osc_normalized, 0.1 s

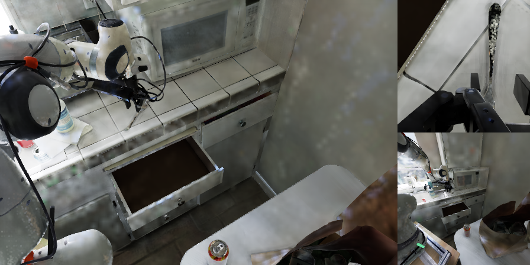R 599 194 64, 1 0 -100, 3 100 0, 39. Camera -29 -332 880, 58 24 -78, 39 -92 0

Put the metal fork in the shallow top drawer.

[-0.003, -0.001, -0.001, 0.000, 0.000, 0.000, 0.13]
